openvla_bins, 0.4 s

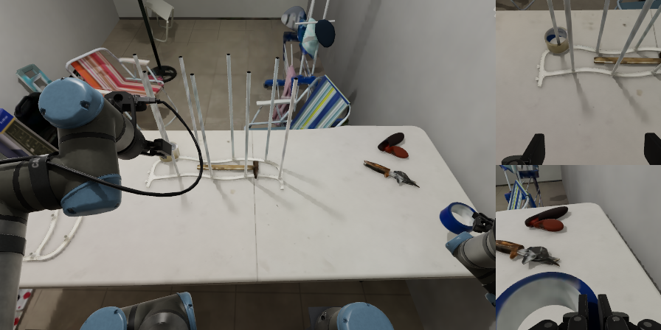R 785 176 858, 12 -38 92, 99 13 -8, 13. L -261 -25 660, -2 19 98, 100 -2 2, 88. Camera 927, 1 -62 -78

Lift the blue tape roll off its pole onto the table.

161 172 162 126 134 134 0 128 128 128 128 128 128 255
